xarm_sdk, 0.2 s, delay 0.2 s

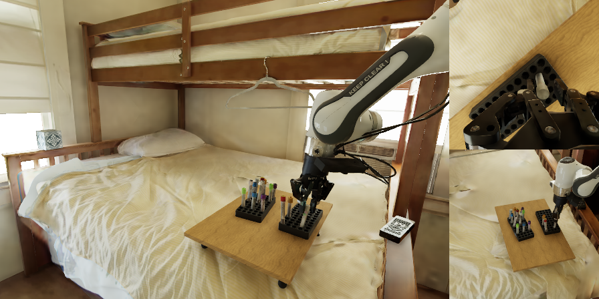R 493 -55 292, 6 8 -100, 47 88 9, 34. Camera 194 599 617, 69 -69 -22, -70 -71 3
arm.set_servo_cartesian([493.4, -54.7, 292.3, 174.5, 0.7, 151.7])
arm.set_gripper_position(329)

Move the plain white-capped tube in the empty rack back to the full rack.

arm.set_servo_cartesian([495.1, -55.1, 293.5, 174.8, 0.8, 151.7])
arm.set_gripper_position(330)
